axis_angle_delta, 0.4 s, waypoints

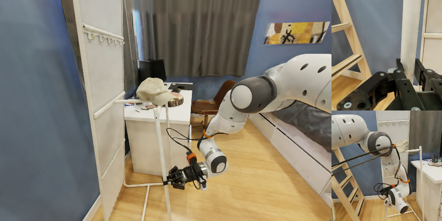R 531 239 -112, 20 98 -9, 98 -20 -3, 21. Camera 101 420 481, 84 -38 -39, -43 -90 -3

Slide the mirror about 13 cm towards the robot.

position: -3.3 -0.6 0.1; rotation: 0.26 0.80 0.54 0.4; gripper: 0.0
